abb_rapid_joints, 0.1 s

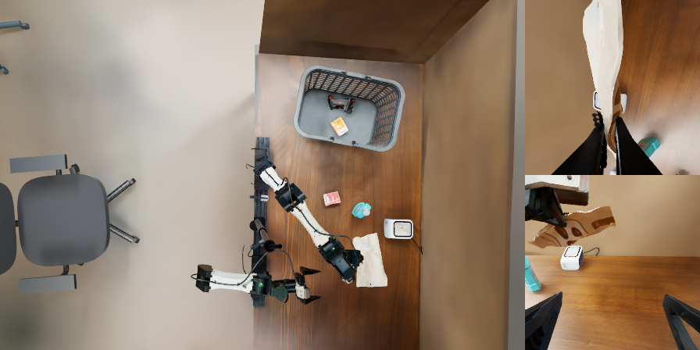R joints -5 2 0 -1 -9 1, 248 -247 185, 100 7 -6, 7 -100 -3, 104. L joints -51 119 113 -41 -29 49, 416 -120 246, 76 -15 -64, -65 -11 -75, 12. Camera -56 186 2009, 3 2 -100, 100 3 3
T_ROB_R: MoveAbsJ [-4.9,1.8,-0.3,-1.3,-8.9,0.5], vmax, fine, tool0;
T_ROB_R: g_MoveTo 104.1;
T_ROB_L: MoveAbsJ [-50.7,118.9,112.9,-41.1,-29.5,49.2], vmax, fine, tool0;
T_ROB_L: g_MoveTo 12.3;

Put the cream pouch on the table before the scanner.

T_ROB_L: MoveAbsJ [-51.9,122.2,103.9,-33.6,-31.0,48.8], vmax, fine, tool0;
T_ROB_L: g_MoveTo 9.4;
